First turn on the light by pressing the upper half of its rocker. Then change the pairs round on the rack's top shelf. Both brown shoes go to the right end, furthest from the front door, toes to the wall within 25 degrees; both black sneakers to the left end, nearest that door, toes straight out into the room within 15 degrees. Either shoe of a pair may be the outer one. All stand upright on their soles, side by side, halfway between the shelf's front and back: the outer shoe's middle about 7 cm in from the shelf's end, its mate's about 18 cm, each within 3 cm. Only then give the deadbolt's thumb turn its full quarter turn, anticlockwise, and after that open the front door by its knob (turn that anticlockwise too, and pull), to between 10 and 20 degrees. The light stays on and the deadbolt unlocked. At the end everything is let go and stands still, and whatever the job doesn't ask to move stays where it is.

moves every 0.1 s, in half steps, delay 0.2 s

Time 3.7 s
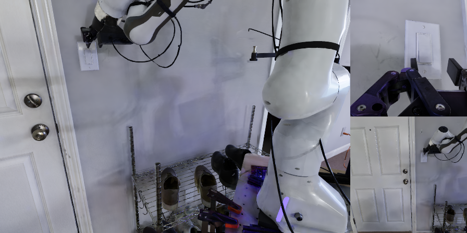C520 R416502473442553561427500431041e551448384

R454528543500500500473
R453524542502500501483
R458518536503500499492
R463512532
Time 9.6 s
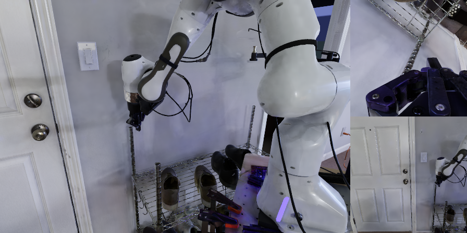C520 R462602468500597525459522411000e543467411

R626638378446466462500e505560559
R606608388451470469500e508552551
R583574409460476477500e509540537
R558542436473482482500e505526524
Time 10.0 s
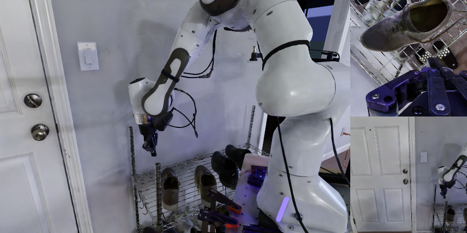C520 R480626450517599499477503403000e543475419

R535516463484488488500e503510511
R523500481492492491500
R517492491496496491500
R516490496498496492500
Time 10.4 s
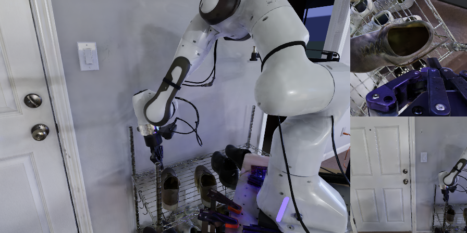C520 R485632443521597489483493402000e544479424

R516490496500496493500
R515490497500498493500
R514490499500498493500
R511490502
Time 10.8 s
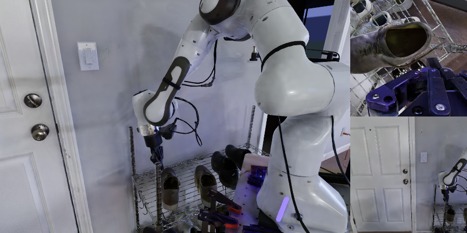C520 R486632442522597489484492402000e544479424

R505492503
R502494504
R501496503
hold
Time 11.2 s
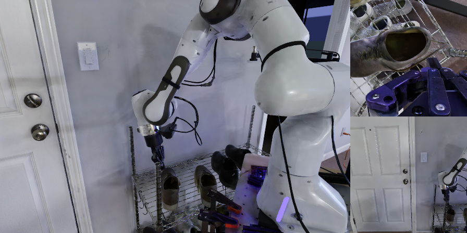C520 R487631442525596489484492402000e544479423

hold
hold
hold
R499500497500500500540
R499500497500500500540
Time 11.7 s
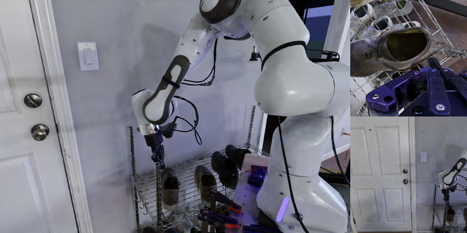C520 R487631443525596489484493402000e544479423

R508524491497500501540
R515546486495498501538
R522568478490498501529
R525586477489498503520
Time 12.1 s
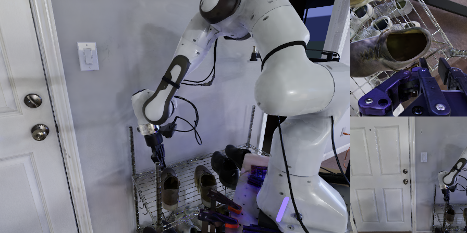C520 R488631442525596488485492402030e544480424

R519598479488498505511
R515602481489498507500
R511602485491498508500
R506600490491498508500
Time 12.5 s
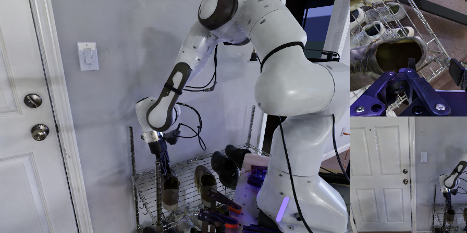C520 R494641437527595482485485402050e543485427

R499580497493498508500
R496574500498498508500
R495566501500498507500
R496562502502498508500
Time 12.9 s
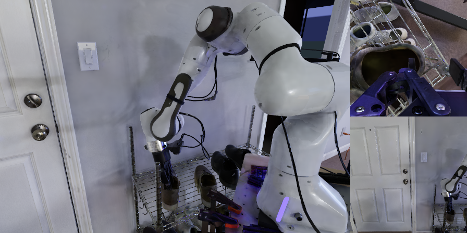C520 R496651434526594477486480403050e543492430

R497558501503498506500
R494548503503500506500
R494544503504500505500
R491542504504500505500
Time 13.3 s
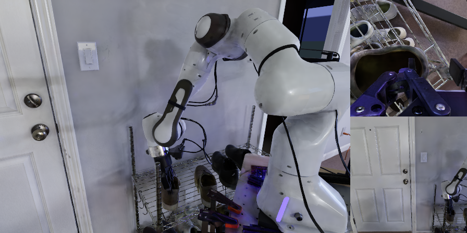C520 R498656434525594476486479403050e543496432

R493544505504498505500
R494544503504498505500
R495546501504500505500
R492542502504500505500
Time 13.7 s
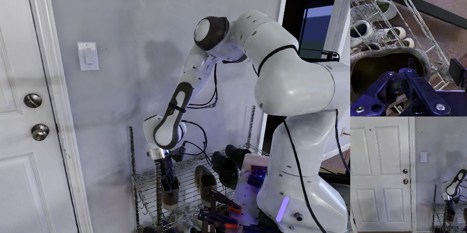C520 R498658433525594476486479403050e542498433

R491536504504500505500
R490532506506500506500
R490528506506500506500
R490526506506500506500
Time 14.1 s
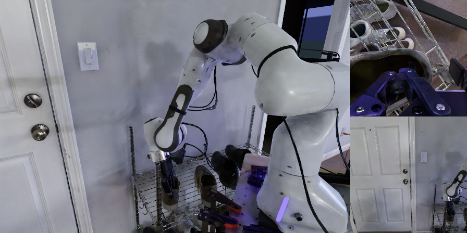C520 R498660433525594476486478403050e542500433

R491524504505500503500
R494522503
R495516501
R495510501
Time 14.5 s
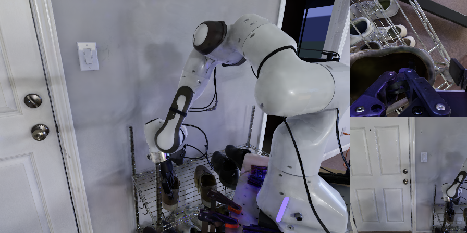C520 R498662433524594477487480403050e541501433

R497504501
hold
R502496501
R502496501
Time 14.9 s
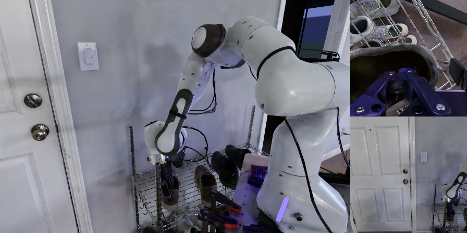C520 R497664433524595478487481403050e541503433

R503496499
R503496499
R503496499
R503496499
R503496499
R503496499
R503496499500500500460
R503496499500500500460
R503494499500500500460
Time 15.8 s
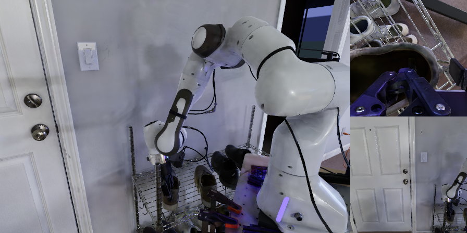C520 R497664434524595478486481403048e541503433

R503494499500500500463
R503494499500500500472
R503494499500500500481
R500494500500500500489
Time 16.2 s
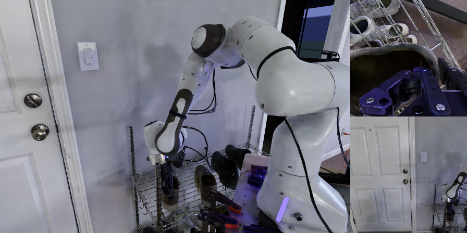C520 R497664433524595478486481403011e541503433

R499494502500500500489
R499472502500500500489
R500450500
R500414500
R501386498
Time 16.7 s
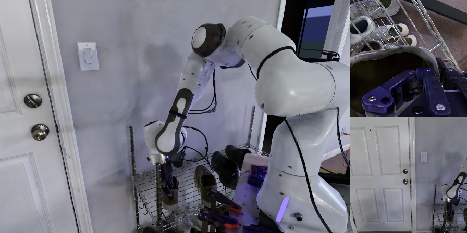C520 R497663434524595478487481403011e541500433

R504366498
R507354495
R511352493
R512352491
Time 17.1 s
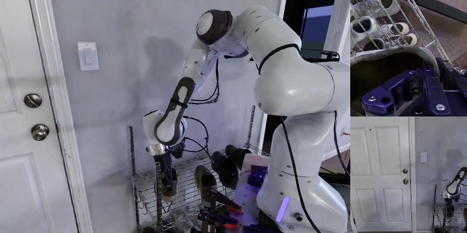C520 R496648435522595479486482403011e545489430

R512392491497496498490
R511430493496496500490
R509464492496496500490
R505484491493496500490
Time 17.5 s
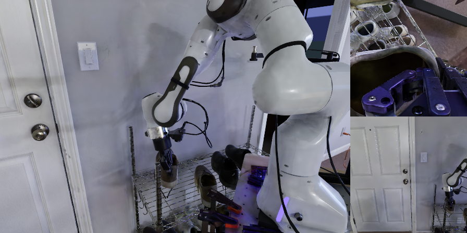C520 R496631435523595480485484402011e550478425

R500490493493496500490
R495490497493496500490
R493490500
R494492503
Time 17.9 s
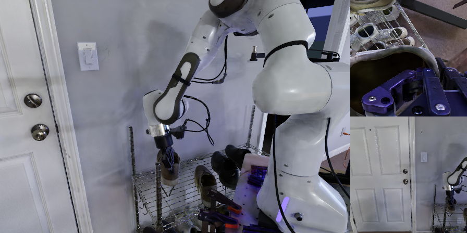C520 R498630433523595479486482403011e551475424

R494496506
R496498507
R498500503
hold
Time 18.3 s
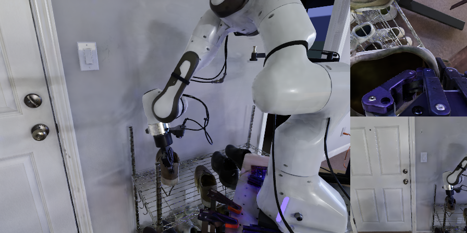C520 R497629433523595478487480403011e552475424

hold
hold
R524500514499498497490
R550498529499498495490
R573496542498496492490
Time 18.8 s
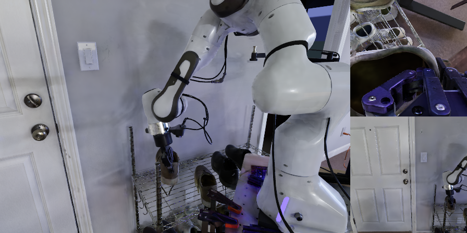C520 R498629434524595478487480403011e552475424

R590496552500496493490
R595496555501494494490
R595496552503492495490
R597498549503490495490
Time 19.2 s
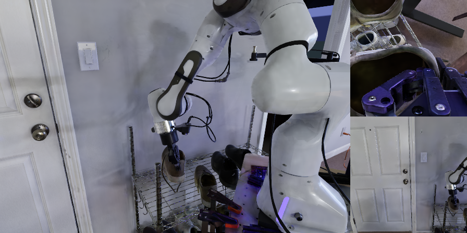C520 R508629440527593476487478403011e556474425

R597498544504490498490
R598498543504490498490
R598498543505490499490
R598498543504490500490
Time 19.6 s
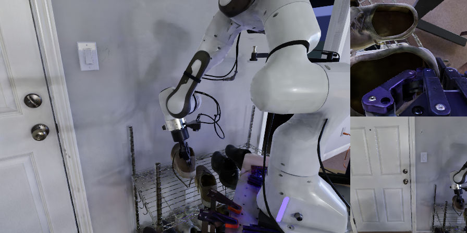C520 R519629446529593476489478403011e560473425

R595500543504490500490
R593500542506490501490
R592502544505490503490
R589502542505490503490
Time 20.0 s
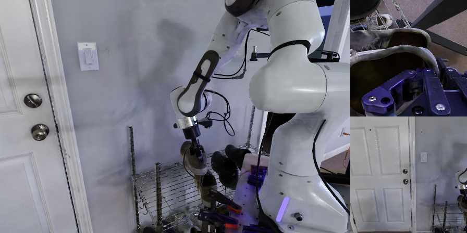C520 R533628453531592476492478403011e566472425

R588504544507490504490
R587504546507490504490
R585504545507490504490
R585504545506490506490
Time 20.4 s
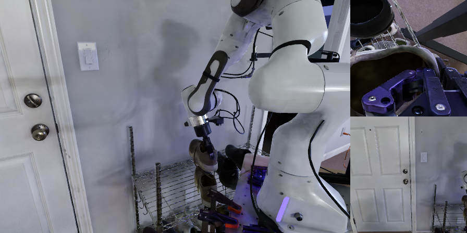C520 R547628460533592477495477403011e571471425

R585504549506490506490
R584504551507490504490
R583506552507490504490
R582508554507490504490
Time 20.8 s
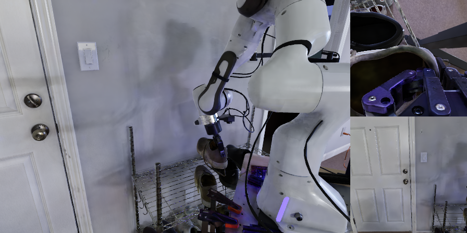C520 R560628466533592478498477403011e576471425

R580508553507490504490
R582510554504490505490
R582512554504490505490
R581516556504490505490
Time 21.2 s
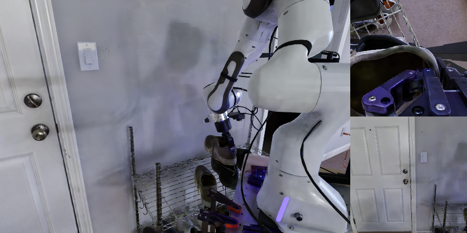C520 R575627473534592479501478403011e582471425

R583520557505490503490
R583524557504490505490
R581526556504490505490
R581528556504490505490
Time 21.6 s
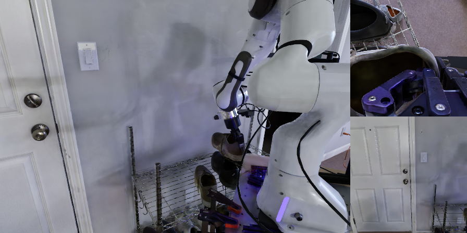C520 R587626479534592480504478403011e586472425

R582528559504490505490
R582528559505490503490
R583528560505490503490
R583528560505490503490
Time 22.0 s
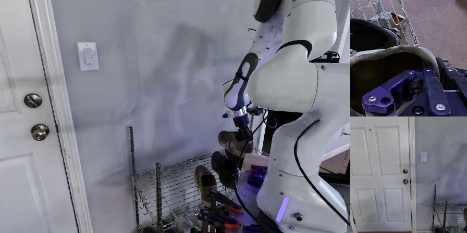C520 R601626487534592481507478403011e591474426

R569528552505490503490
R571530553505490503490
R573530554505490503490
R580528558505490503490
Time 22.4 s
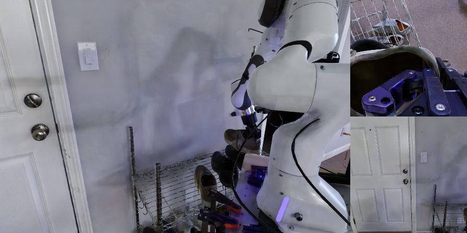C520 R612626492534592482509478403011e595477427

R586528559503490502490
R588528560503490502490
R589530558503490502490
R589530558502490501490
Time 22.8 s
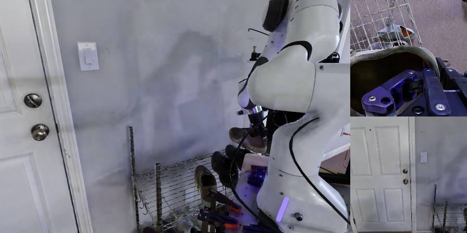C520 R623626499534593484512479403010e600480428

R590530556502490501490
R590530556500492500490
R590530556500492500490
R587532557500492500490
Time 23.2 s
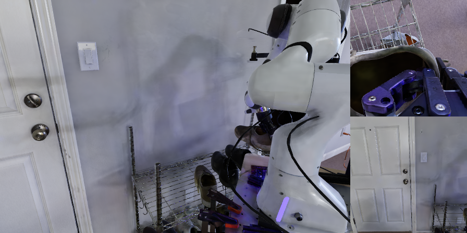C520 R636626506535593486516480403010e604485429

R587534557501492503490
R585542556501492503490
R587548557501494503490
R580566553501494503490
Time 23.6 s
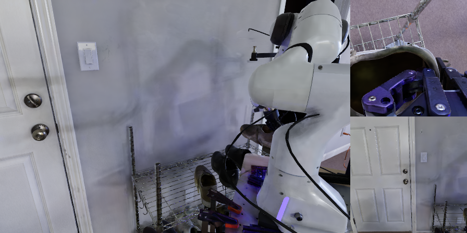C520 R649626513536593488520480404010e609492430

R574582552501494503490
R560602544502492501490
R549618540502492501490
R534628529502494501490
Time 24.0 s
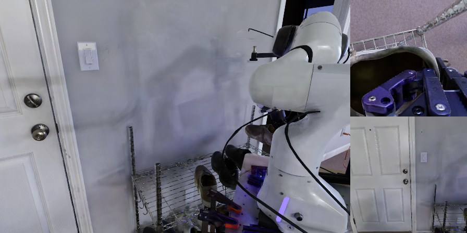C520 R661630519535593488522480405010e613503432

R523626525
R514602520
R510590519
R505578519
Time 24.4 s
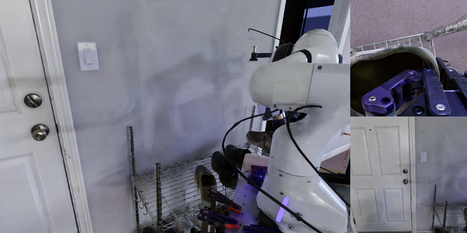C520 R665644521534593488524479405010e614517434

R503572518
R501568514
R503558511
R502552508
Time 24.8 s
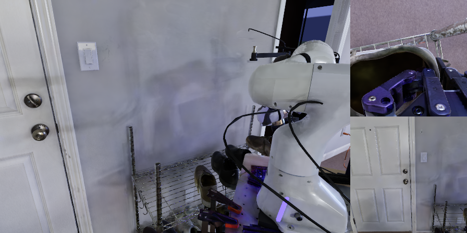C520 R666652522534593489524480405010e614526434

R502546508
R501544505
R501546505
R500546504
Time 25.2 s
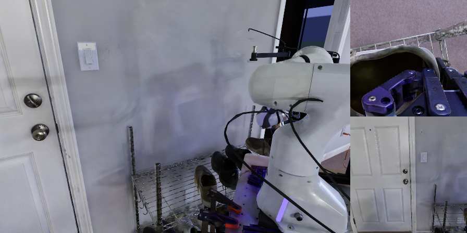C520 R666656523534594489524480405010e613532434

R501546503
R501540503
R499534502
R499528502
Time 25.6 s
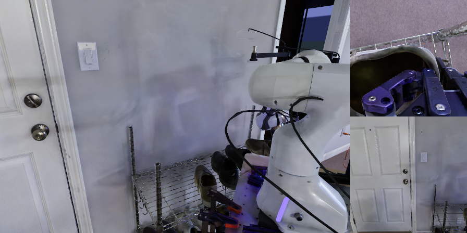C520 R666659523534594489524481405010e613535434

R499526502
R499524502
R499526502
R497524501
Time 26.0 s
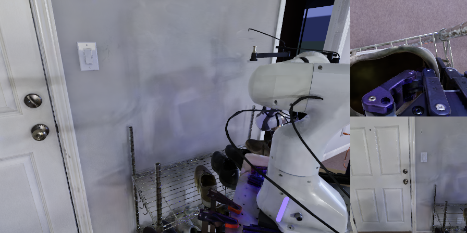C520 R666660523534593490525481405010e612537434

R497518501
R501510503
R502502504
hold
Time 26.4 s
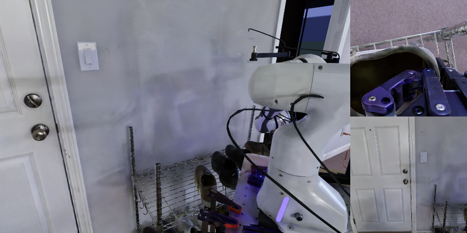C520 R666662523535593489525480405010e611539434

hold
hold
R499500502501500498539
R499500502501500498539
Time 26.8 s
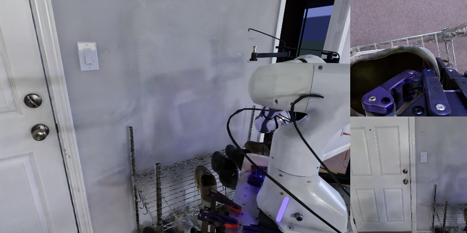C520 R666662523535593490526480406010e611540434

R499500502501500498538
R499502497500502500529
R488476497500502500520
R479448500500502500511
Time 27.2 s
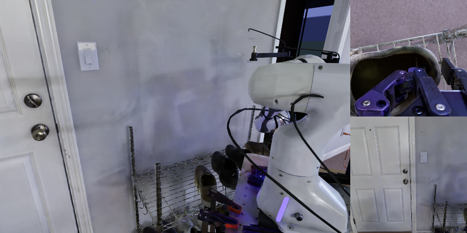C520 R666662524535593490526480406038e611539434

R463408500
R449372496498502503500
R434358478499502506500
R421360457498502508500
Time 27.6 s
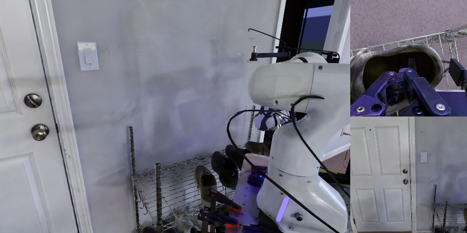C520 R664657527535593492525482405050e611535435

R411390435498502508500
R405420420497502510500
R401448411497502510500
R401462411498502508500
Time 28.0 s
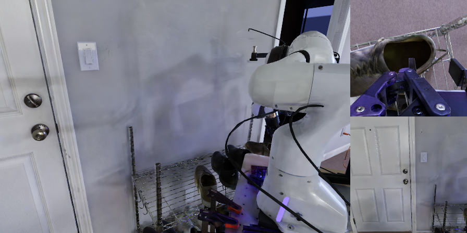C520 R656640529534594494524485404050e610515436

R401466415499500509500
R402466418500500507500
R404464422
R404464422500500504500
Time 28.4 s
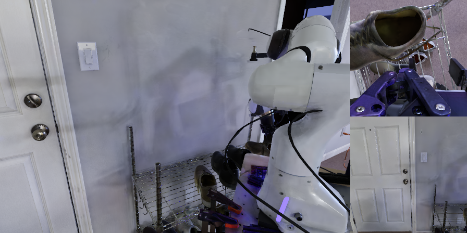C520 R642637521529595494522487403050e609501434

R405462424501500503500
R404462426501498503500
R406462427501498503500
R406462427501498503500
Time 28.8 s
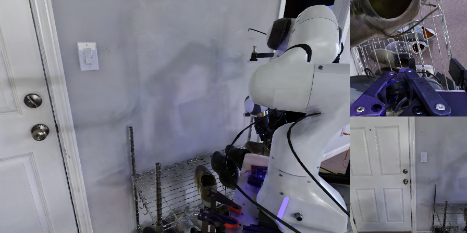C520 R629636514526596495520489403050e606493432

R414464429502498501500
R422466434502498501500
R434468439
R455470451
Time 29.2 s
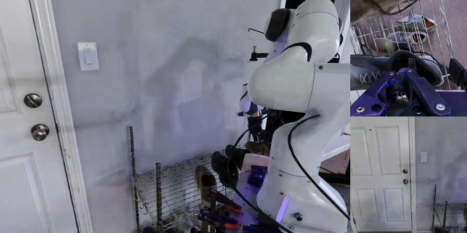C520 R618634509524597496519491402050e603488430

R463472456500496500500
R467472460
R467474460501496498500
R468476463
